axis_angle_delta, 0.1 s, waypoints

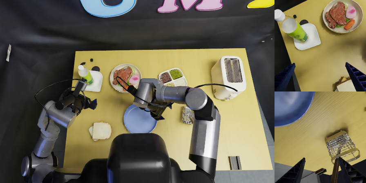R 338 -187 148, -10 -41 -91, 78 -60 19, 67. L 427 242 228, 59 -19 -79, -43 -90 -10, 103. Camera 62 -29 1247, 35 0 -94, -3 -100 -1

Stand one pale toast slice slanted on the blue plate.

right position: -0.8 5.3 -2.6; rotation: 0.69 -0.20 0.70 11.5; gripper: 7.7
left position: 0.0 0.0 -0.1; rotation: -0.67 -0.71 0.24 0.1
